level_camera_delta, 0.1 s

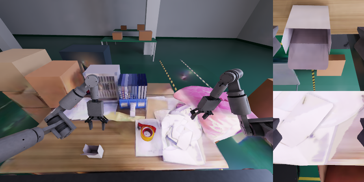R 464 586 400, -1 100 -2, 100 1 4, 74. L -259 618 327, -2 91 -42, 100 1 -3, 73. Base. Camera 812, 1 64 77, 100 -2 0

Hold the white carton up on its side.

R500500500500500500500 L500500500500500500501 B500509500
